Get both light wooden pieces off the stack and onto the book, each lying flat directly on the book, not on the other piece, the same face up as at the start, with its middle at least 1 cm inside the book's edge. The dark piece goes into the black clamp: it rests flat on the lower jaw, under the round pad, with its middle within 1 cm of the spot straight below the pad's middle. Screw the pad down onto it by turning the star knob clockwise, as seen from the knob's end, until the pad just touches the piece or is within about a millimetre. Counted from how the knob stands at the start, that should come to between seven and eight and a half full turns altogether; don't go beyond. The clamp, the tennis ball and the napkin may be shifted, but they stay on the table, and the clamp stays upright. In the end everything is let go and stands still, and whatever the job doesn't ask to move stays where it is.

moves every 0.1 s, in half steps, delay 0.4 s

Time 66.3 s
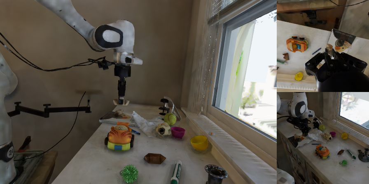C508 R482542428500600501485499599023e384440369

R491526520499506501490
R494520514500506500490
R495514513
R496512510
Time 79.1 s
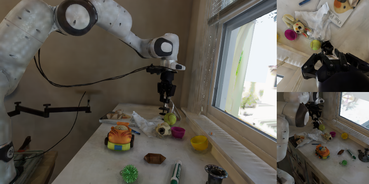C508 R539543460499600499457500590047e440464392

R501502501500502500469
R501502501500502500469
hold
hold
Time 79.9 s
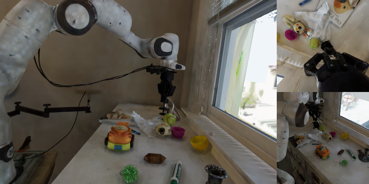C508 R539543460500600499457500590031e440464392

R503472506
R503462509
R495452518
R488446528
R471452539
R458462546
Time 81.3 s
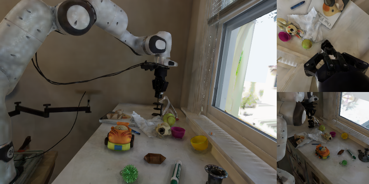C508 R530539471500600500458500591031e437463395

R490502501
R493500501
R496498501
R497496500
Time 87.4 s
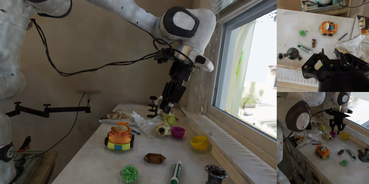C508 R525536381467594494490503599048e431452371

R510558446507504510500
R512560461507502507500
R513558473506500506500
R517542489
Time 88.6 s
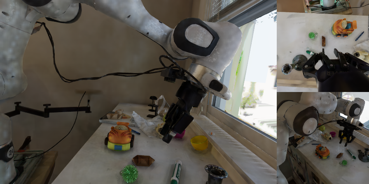C508 R523551359456590497498502600047e438457366

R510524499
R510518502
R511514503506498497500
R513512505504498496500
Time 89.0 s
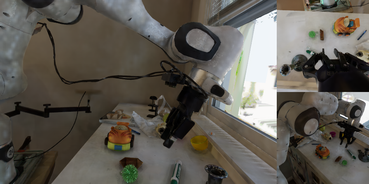C508 R524554358456590497498502600047e439458365

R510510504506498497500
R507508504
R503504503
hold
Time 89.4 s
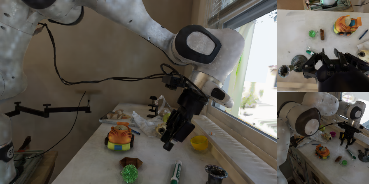C508 R524555358456590497498502600047e440458365

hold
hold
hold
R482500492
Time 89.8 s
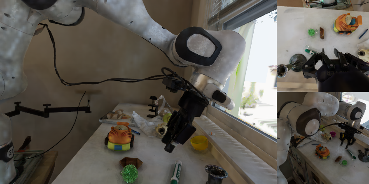C508 R525557358457590499498500600047e440458365

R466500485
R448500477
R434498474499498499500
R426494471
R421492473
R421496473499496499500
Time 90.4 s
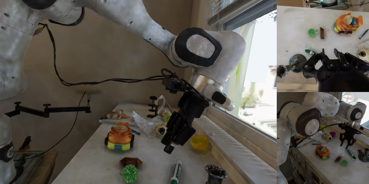C508 R524557357457590499498500600047e440458365

R424500473496494498500
R434512477496494498500
R444520482496494498500
R456526486496496498500
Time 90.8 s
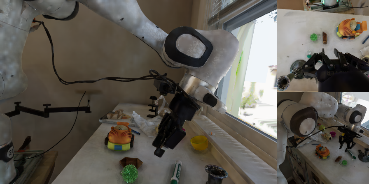C508 R517558354457590500498499600047e434454364

R466526488494496500500
R475520488493496498500
R480514488493496498500
R483512488493496498500
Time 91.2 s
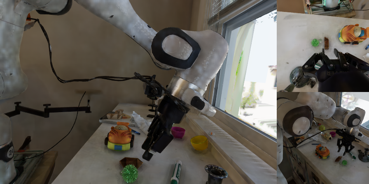C508 R509560352457590501497498600047e429451364

R483510488494496500500
R483508488494496500500
R486508488494496500500
R488506490494496500500
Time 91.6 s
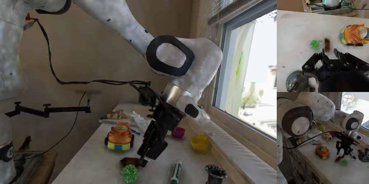C508 R507565352457590501497498600047e429451363

R489504488494496500500
R489502488494496500500
R492502488494496497500
R492500488494496497500
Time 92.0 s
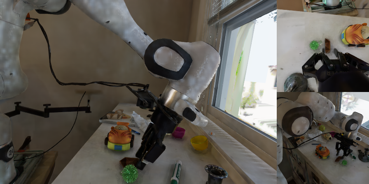C508 R506567352457590501497498600047e429451363

R492498488494496500500
R489496488494496500500
R492494488494496500500
R492494491
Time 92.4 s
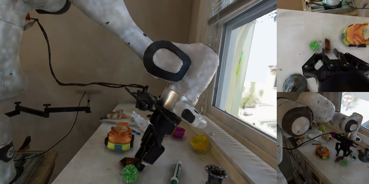C508 R506568352457590501497498600047e429451363

R493494496
R496496498
hold
hold
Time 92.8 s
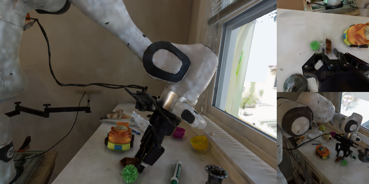C508 R505568351457590499496499600047e428450363

hold
hold
hold
hold
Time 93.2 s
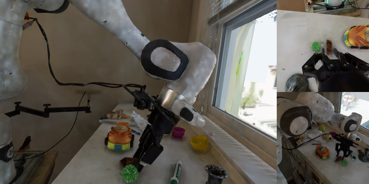C508 R504567350457590498495500600047e427450364

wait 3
R501502499500502500460
R501502499500502500460
R501502499500502500460
R501502501500502500468
R501502501500502500477
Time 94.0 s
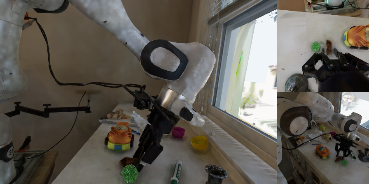C508 R504567350457590498494500600045e427450364

R501502501500502500480
R501502501500500500480
R501502501500500500480
hold
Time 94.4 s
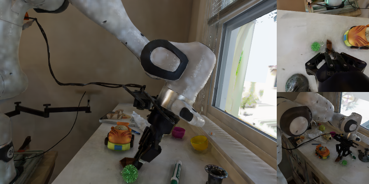C508 R504567350457590498495500600020e427450364

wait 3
R501472501500498500490
R501444501500494500490
R500416500500492500490
R496392498500488503490
R493380501500484503490
R491378505501480501490
R491390522501470501490
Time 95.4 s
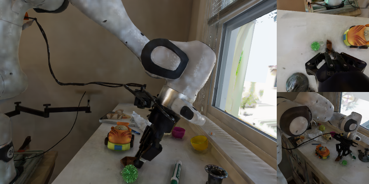C508 R505566350458591497495500600020e426449364

R489400538501460504490
R489424561501450504490
R488442575500444506490
R488462583500442506490
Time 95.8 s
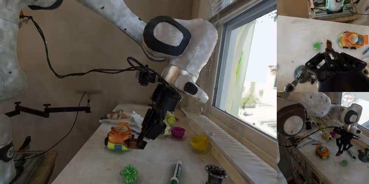C508 R506551351459591495490501599020e422447365

R488474583500440506490
R487480582500440506490
R484482579501440504490
R484484579501442504490
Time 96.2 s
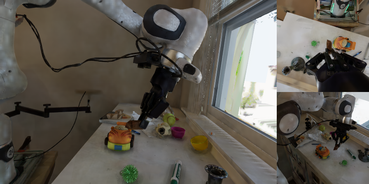C508 R506542361461591486469501595020e418445367

R485486577500440503490
R487486576500440503490
R488488578500440500490
R491490578501440501490
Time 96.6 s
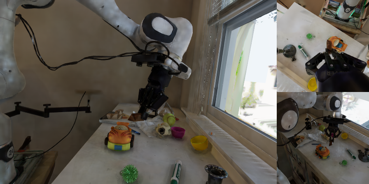C508 R506541376465591476444501583020e417445371

R491490578501440501490
R492490576501440501490
R494490578500440500490
R495490579500440500490
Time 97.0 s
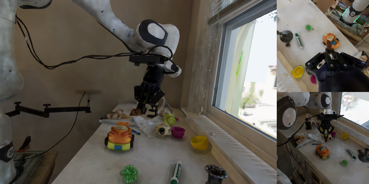C508 R506540390473590467424501565020e415445374

R495490579499440501490
R497490578499440501490
R499492578499440501490
R502494581500440503490
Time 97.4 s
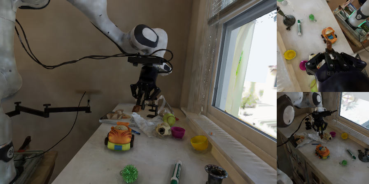C508 R505540404483591462409501542020e414445377

R504496582498440504490
R505496584498440504490
R506496585497440503490
R509494588497440503490
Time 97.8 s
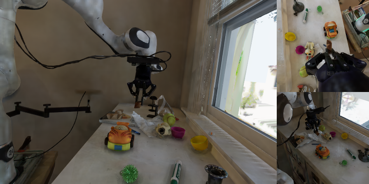C508 R504540418495591458401501515020e413445380

R510492589497442503490
R512492591498442504490
R515492591498442504490
R516492592497442503490
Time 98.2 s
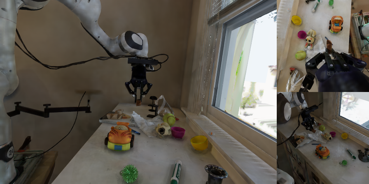C508 R503540431507591458401501487020e412445383

R516492592497442503490
R515492594497442503490
R513492595497442503490
R513494595497442503490
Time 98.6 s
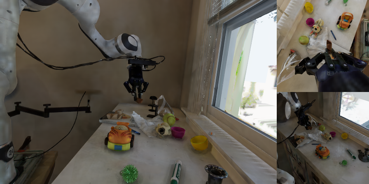C508 R503540445518591462408501461020e413446386

R515498597497442503490
R515510594497442503490
R516522590497444503490
R515542577496452501490
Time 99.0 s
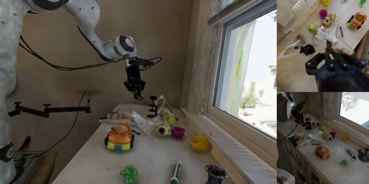C508 R503540460528591468422502437020e415447388

R515556568496458501490
R516570551496466501490
R515570539496474501490
R515558524496480501490
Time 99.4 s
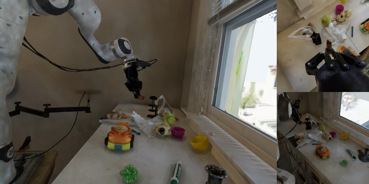C508 R503542474535591477442502419020e417449391

R512548516497484500490
R512538510497488500490
R511530506497490500490
R510526502496490498490
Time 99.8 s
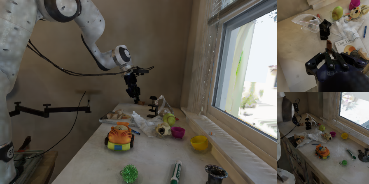C508 R503553481538591482454501411020e422453395

R510522502496492498490
R510520499496492498490
R509514497496494498490
R510514496496494498490
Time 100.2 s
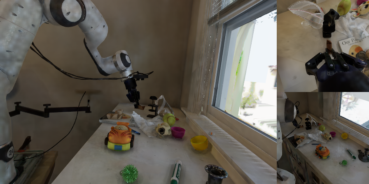C508 R503559484538591484458501409020e425455397

R510514493
R512514492
R512510492
R512504492
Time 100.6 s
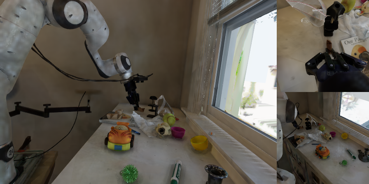C508 R503563485538591484460501408020e427456398

R512500492
R510498493
R510498493
R509496492
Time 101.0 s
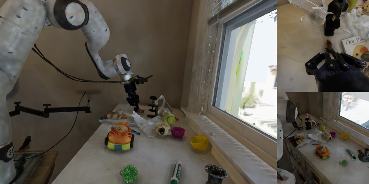C508 R503565485538591484461500408020e427457398

R506496494
R504494496
R501494499
R501494499
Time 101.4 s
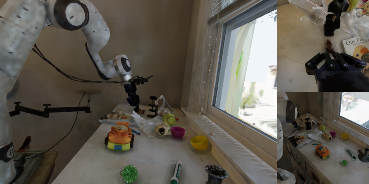C508 R504565485538591484461500408020e427457398

R500494500
R499496499
hold
hold
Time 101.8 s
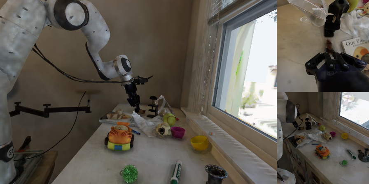C508 R505565484539591484462500408020e427457399

hold
hold
hold
hold
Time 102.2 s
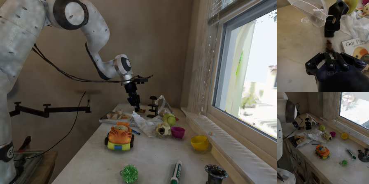C508 R505564484539591484462500407020e427457398

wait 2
R503504494
R510506490500504500490
R514506489
R519504491
R520504492
R524504494
R530502494
R536502494
R540502495
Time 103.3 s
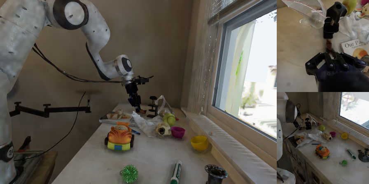C508 R506565482539590483461499408020e427457398

R541502497
R534502504
R532504505
R531506506
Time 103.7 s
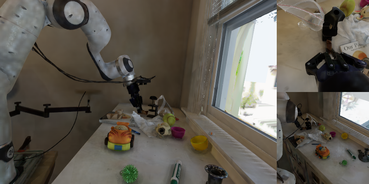C508 R509565480539590482460499408020e428457398

R528506506
R528508506
R528508506
R527508508
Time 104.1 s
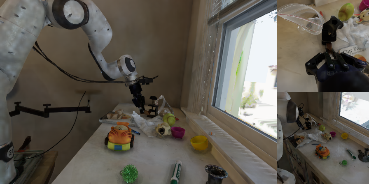C508 R513564478539590482460499408020e428457397

R527510508
R525510509
R521510510
R518508513
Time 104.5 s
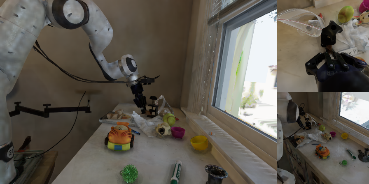C508 R515564476540590481460499408020e429457397

R517508515
R515508516
R514508514
R514508514
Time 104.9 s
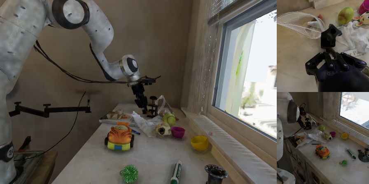C508 R516564475539590481460499408020e429457396

R512508513
R510508510
R504504507
R501502504
hold
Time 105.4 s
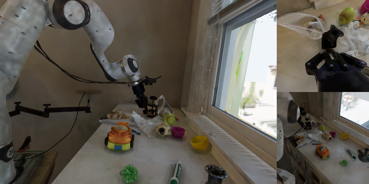C508 R517565476539590482460499408020e430458396

R497496500
R497496497
R497498497
R499498496
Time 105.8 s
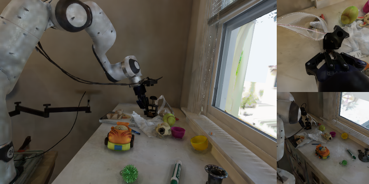C508 R519566477539591483460500408020e431459397

R499498496
R499498496
R499498496
R499498496
R504500493500496500490
R509500492500494500490
R512500489500494500490
R512500492
R510500496
R507500499
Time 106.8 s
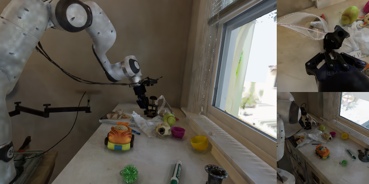C508 R519565477539591483461500408020e432459397

R506502500
R506502500
R504504502
R504506502
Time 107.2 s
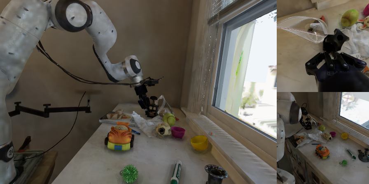C508 R520565476539591483463499407020e432459396

R504508502
R504508502
R504508502
R503508500
R503508500
R501508501
R500506500
R500506500
R499506499
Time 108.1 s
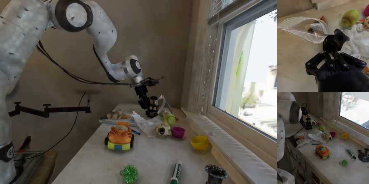C508 R521566476539591484463499407020e432459396

R499506499
R499506499
R499506499
R499506499
R499506499
R499504499
R499504499
